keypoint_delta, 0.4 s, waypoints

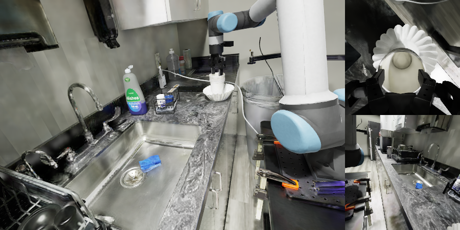R 219 265 968, 0 100 0, 41 0 -91, 59. Camera 574, -7 46 89, 99 15 0

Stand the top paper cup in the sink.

R501505501501499498501499498
